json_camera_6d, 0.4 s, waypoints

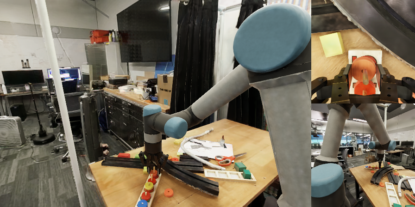R -7 304 735, 2 97 25, 97 4 -25, 33. Camera 524, -2 -97 -25
{"arm": {"position": [-0.007, 0.304, 0.735], "rotation": [0.253, -0.249, 0.935, 0.967, 0.040, -0.251], "gripper": 0.033}}

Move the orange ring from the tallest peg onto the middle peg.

{"arm": {"position": [-0.008, 0.277, 0.729], "rotation": [0.253, -0.251, 0.934, 0.967, 0.043, -0.250], "gripper": 0.000}}
